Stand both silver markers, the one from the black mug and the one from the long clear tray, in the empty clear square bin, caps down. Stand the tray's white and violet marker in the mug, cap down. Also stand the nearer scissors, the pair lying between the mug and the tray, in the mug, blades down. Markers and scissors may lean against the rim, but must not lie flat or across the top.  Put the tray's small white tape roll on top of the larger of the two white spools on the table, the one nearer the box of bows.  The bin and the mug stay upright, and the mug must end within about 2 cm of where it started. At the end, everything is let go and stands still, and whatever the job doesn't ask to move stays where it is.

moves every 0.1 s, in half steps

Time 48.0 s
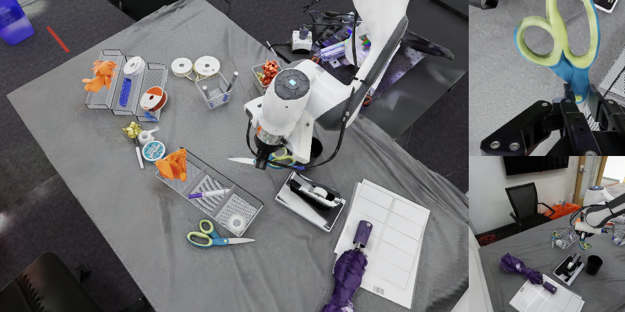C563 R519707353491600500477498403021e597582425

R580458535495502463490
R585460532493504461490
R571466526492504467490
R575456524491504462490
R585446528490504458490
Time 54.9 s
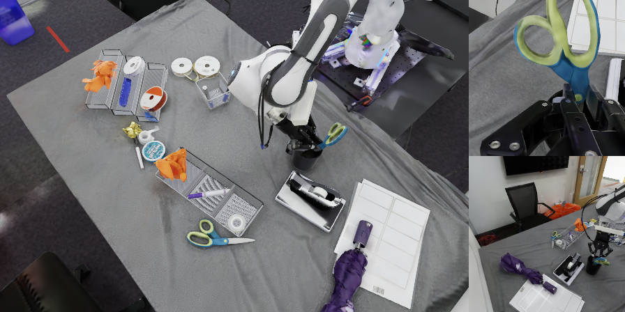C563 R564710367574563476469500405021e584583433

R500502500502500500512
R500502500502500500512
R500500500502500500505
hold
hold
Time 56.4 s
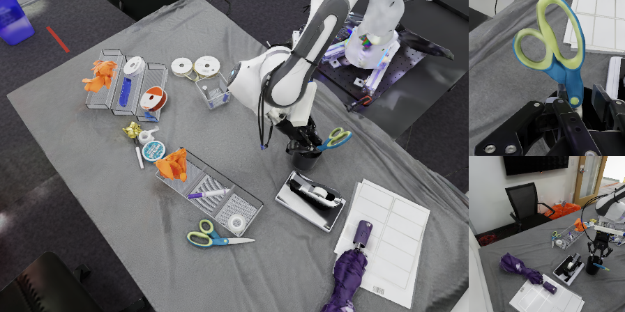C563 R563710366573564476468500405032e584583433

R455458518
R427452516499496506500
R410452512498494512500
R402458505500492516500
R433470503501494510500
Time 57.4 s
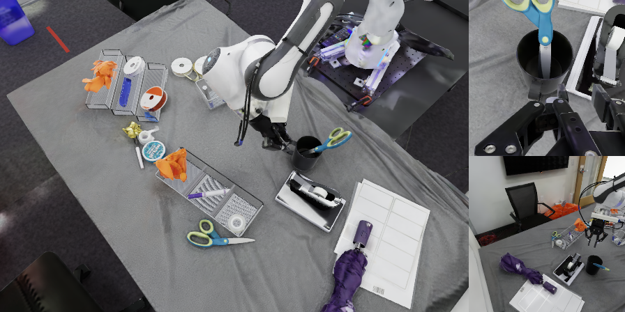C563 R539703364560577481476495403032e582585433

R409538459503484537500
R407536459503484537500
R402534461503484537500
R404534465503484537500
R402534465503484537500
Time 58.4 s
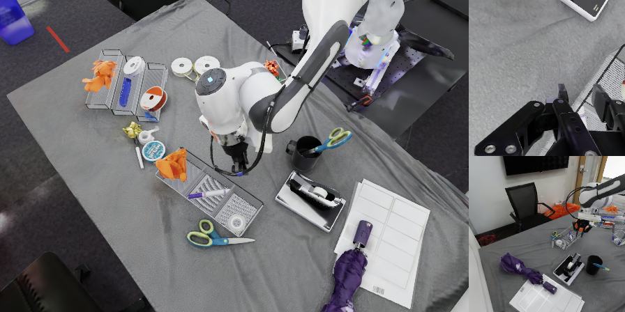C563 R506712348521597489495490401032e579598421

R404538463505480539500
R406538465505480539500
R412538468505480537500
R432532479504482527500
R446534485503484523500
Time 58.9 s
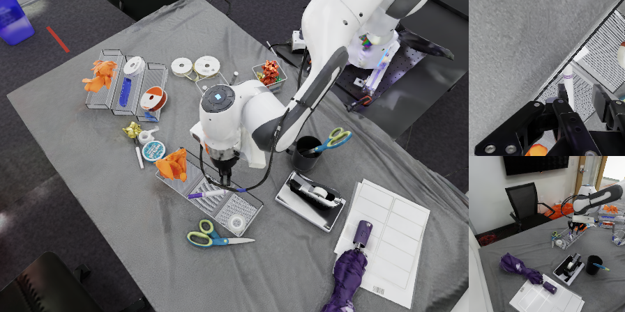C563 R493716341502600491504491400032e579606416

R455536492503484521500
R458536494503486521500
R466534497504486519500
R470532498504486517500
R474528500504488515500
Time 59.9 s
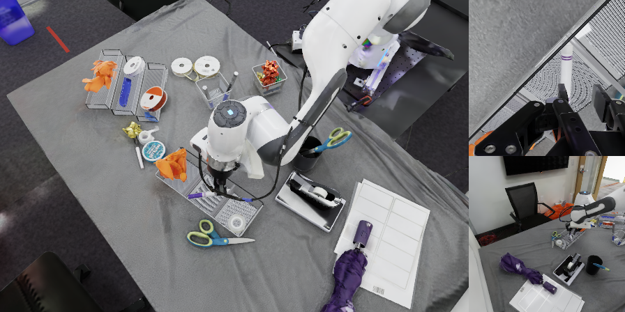C563 R486724338488599491511493401032e579612412

R485510506505490507500
R485508506503492505500
R487506508503492505500
R487508508503492505500
R489508507503494505500
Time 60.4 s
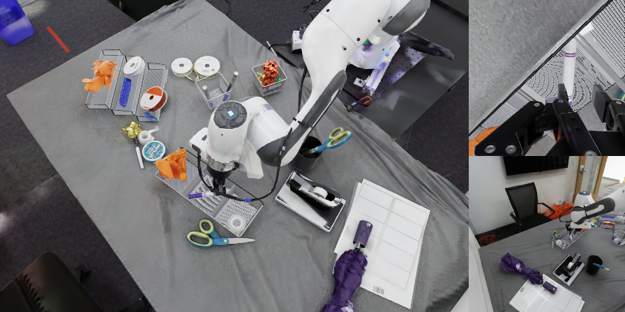C563 R485724338486599492513494401032e579613412

R494506503
R498504500
hold
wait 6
R498516500
R496532499
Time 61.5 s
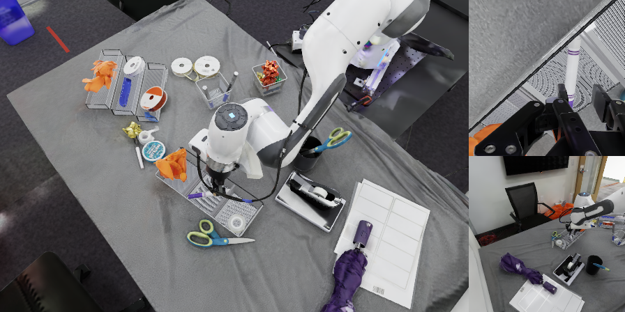C563 R484726339485599493515496401032e580614411

R494532497
R493538495
R491536493
R489532492496500497500
R489528492
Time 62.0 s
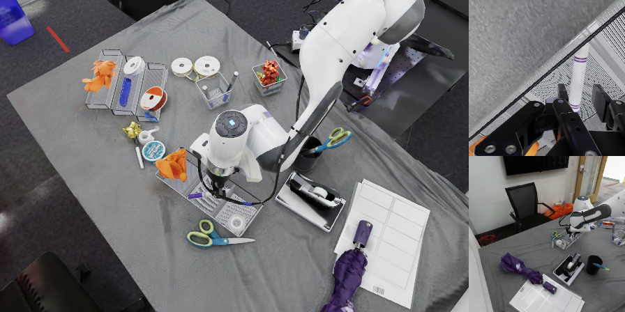C563 R483732339484599495516497401032e579618410

R491526491
R493524489494500497500
R496524487494500497500
R496524487494500497500
R498518488495500495500
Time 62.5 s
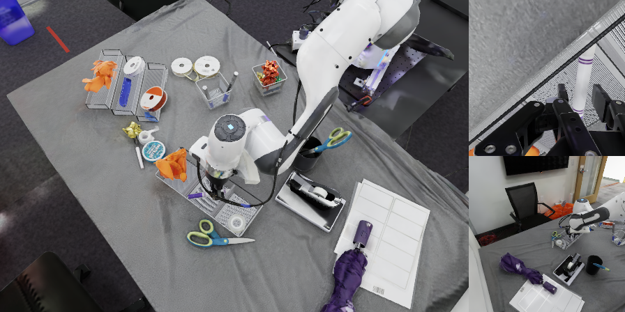C563 R482735339484599495516498401032e578621410

R498512488495500495500
R497506490495500495500
R499504490495502495500
R501504492495502495500
R503504492495502495500
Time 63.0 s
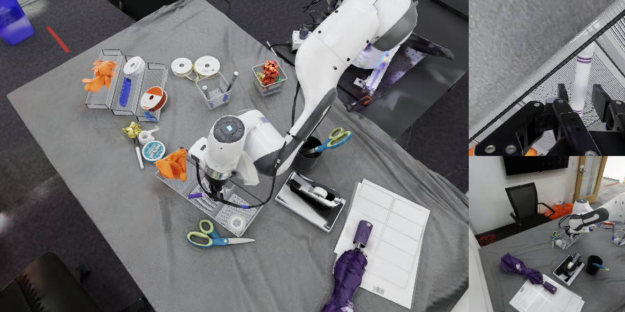C563 R482736339484599494516497401032e577622410

R503504494495500495500
R503504496
R500502498
hold
hold
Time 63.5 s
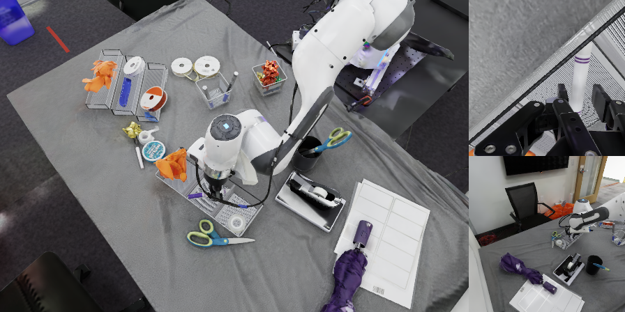C563 R482736338486599492516494401032e576623411

hold
hold
hold
hold
R500500502502500500468
R500498502502500500468
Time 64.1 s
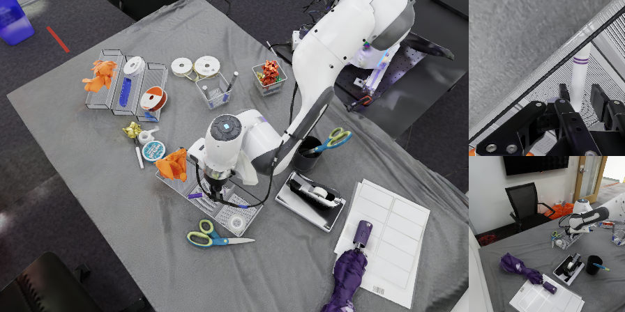C563 R482736338486599492516494401025e576623411

R500498502502500500470
R500498502502500500480
R502498502502500500488
R502498502502500500488
R502480502502500500488
R502462502
R509414505502502498490
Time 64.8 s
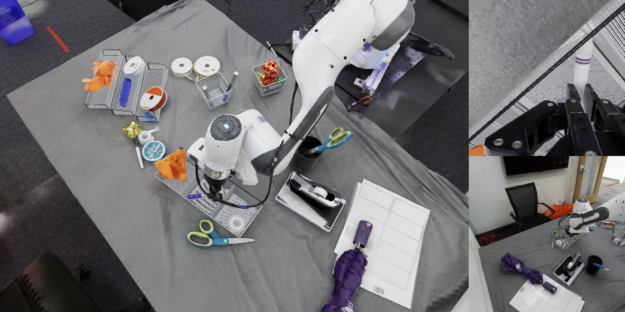C563 R481735337485599492516494401013e576622411

R519372511503502494490
R547370523504502484490
R574386538505504475490
R594414553508506469490
R584448552507504475490
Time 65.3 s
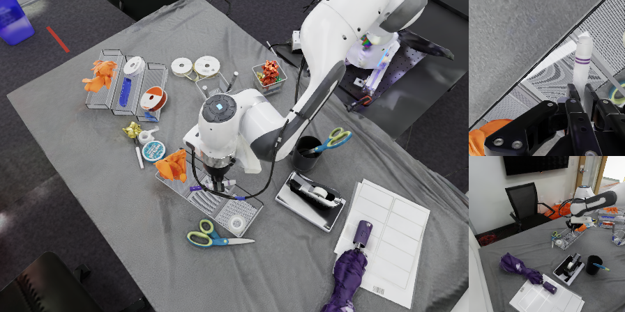C563 R487716339495600494515495401013e578611414

R592460551506504473490
R600464550506504471490
R612460552505506464490
R597460543502506470490
R597454543502506468490
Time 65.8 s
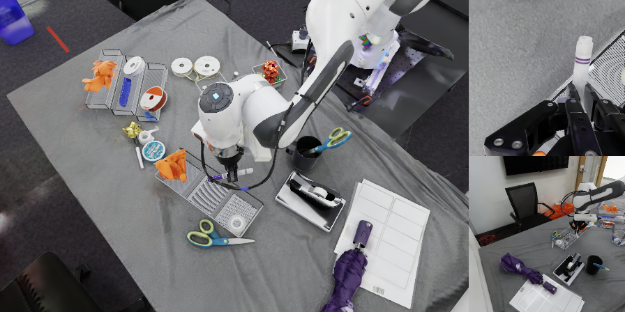C563 R500711345511599498512497401013e580603417

R601450546503506466490
R606446549503506464490
R589454540502506470490
R591450543502506470490
R595448543502508468490
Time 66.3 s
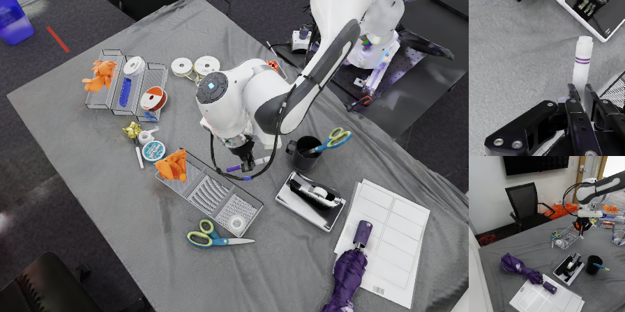C563 R512705350526596501510498401013e582597420

R603444546503508464490
R587452540502508470490
R589450540502508470490
R593448543504510468490
R603446546505510464490
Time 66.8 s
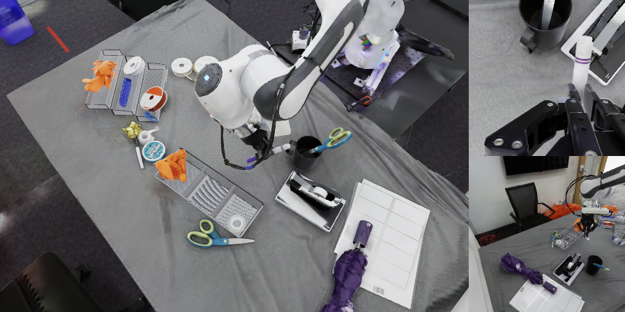C563 R527697356546589503509499400013e583592424

R586452538504510470490
R588454538504510470490
R593454541506512469490
R603452546507512465490
R586460538508512473490
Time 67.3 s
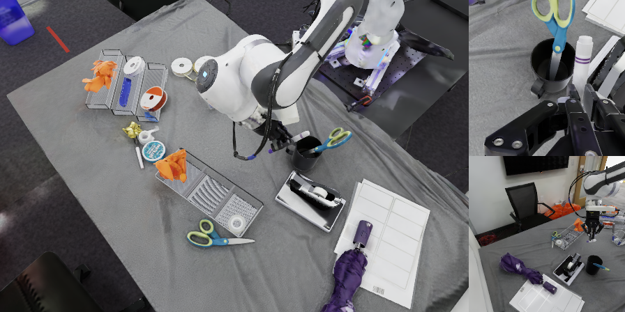C563 R540691362562579504507500400013e583588427

R587464540508512473490
R595468541508512469490
R603470544509512465490
R584476538508512473490
R574486536507510477490
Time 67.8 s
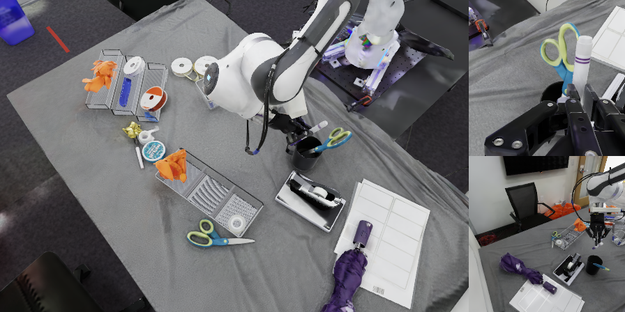C563 R553688367574567505505502400013e584586429

R568492531507510481490
R567496529507510481490
R561496528506508483490
R553494525506508485490
R545492522506508487490
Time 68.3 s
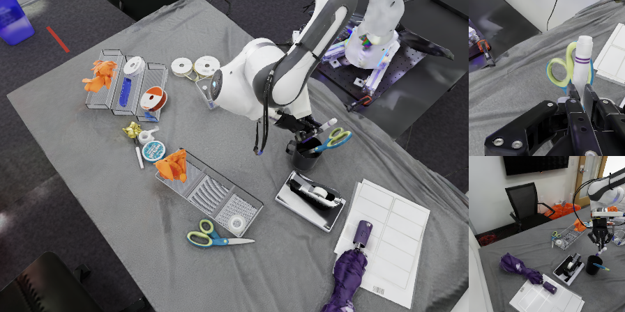C563 R560690370581559505503504400013e583586430

R541490522504506488490
R538490519503506490490
R538490519503506490490
R538492519503506490490
R534490519503506492490
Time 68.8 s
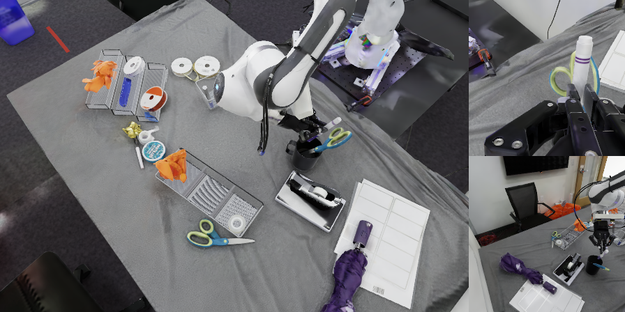C563 R564692371583555505502505400013e583586430

R528488516503504494490
R522486513501504496490
R519484511
R518484513
R518484513
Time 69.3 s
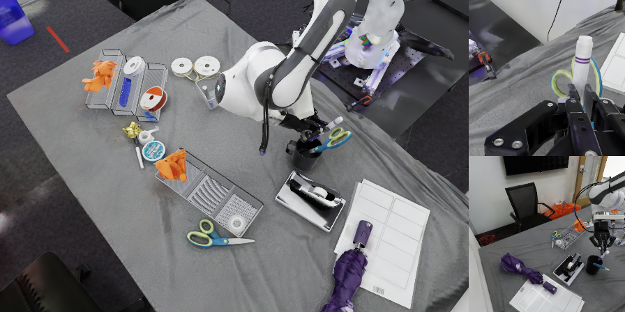C563 R565691372584554504502505400013e583585430

R517486510
R511488508
R508494503
hold
R498504498
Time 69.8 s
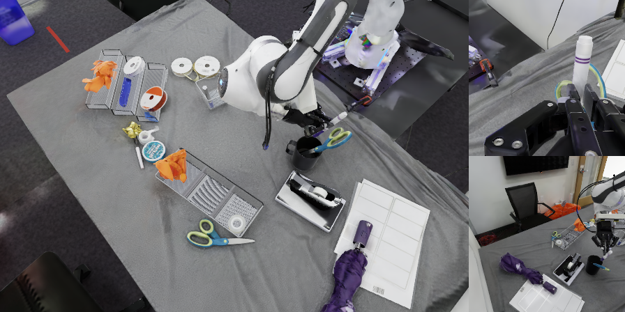C563 R568689374585553503501505400013e584583432

R497508495
R495508495
R495508495
R495508495
R496506497
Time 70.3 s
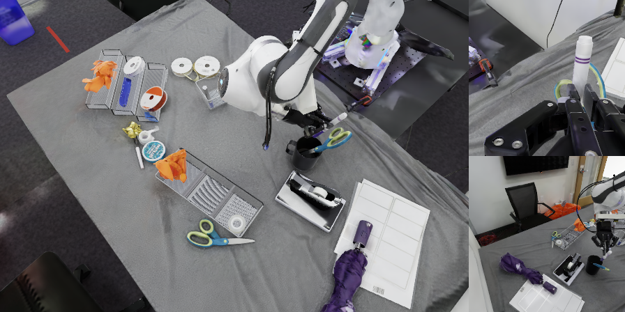C563 R568689374585553503500505400013e584583432

R496506497
R498504500
R498504500
R498504500
R495510495508502503490
R491518491513504508490
R485544490515504510490
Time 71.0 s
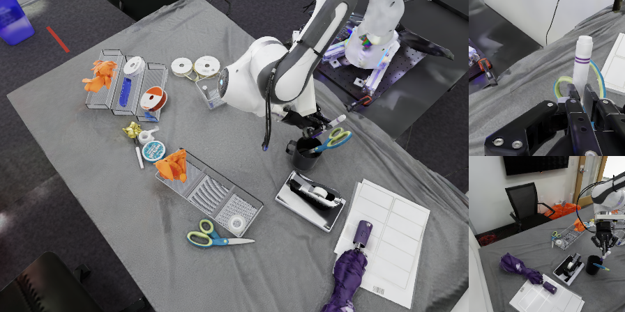C563 R567691373584555502497508400013e584584432

R483560492513502510490
R482568496511498508490
R482566498507496505490
R482558498506496503490
R484546498504496503490
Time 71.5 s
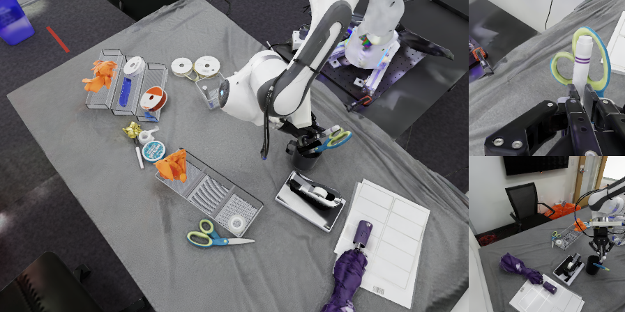C563 R565702373582557503495514401013e582588428

R484536498
R486526496
R486522496498494502490
R486520496498494502490
R486520496498494502490
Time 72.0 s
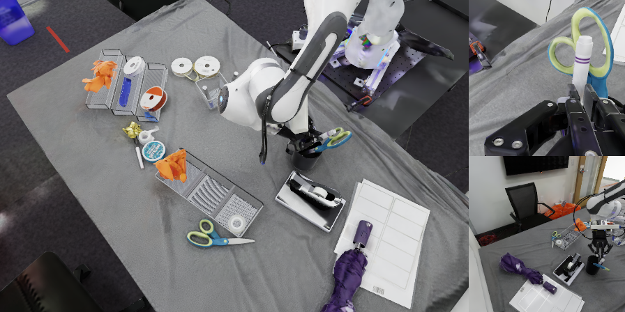C563 R564707373582558504494515401013e581591426

R488522498496494499490
R490516499496494499490
R490512499496494499490
R490506499496494499490
R490504499496494499490
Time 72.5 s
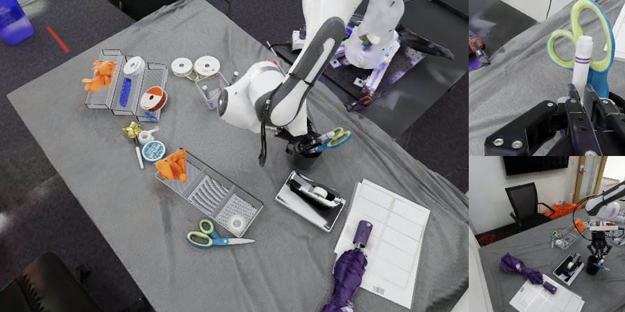C563 R564709373582557505495516401013e580592426

R490502499496494499490
R490502499496494499490
R492502499
R496500501
R497498504
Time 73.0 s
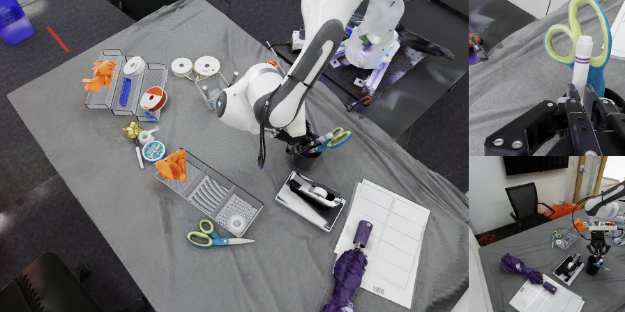C563 R563710372581558505496513401013e580593425

R501496506
R501494506
R501494506
R501496506
R501498504
